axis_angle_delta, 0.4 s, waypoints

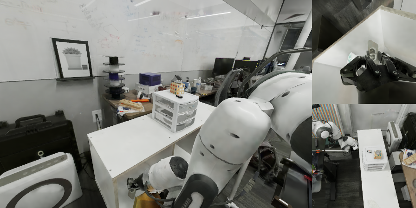R 624 323 85, 56 17 -81, 40 80 45, 35. Camera 267 523 687, 70 -60 -38, -63 -77 6

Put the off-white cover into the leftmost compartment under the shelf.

position: 2.5 1.0 -1.2; rotation: -0.19 -0.95 0.24 4.5; gripper: 5.2
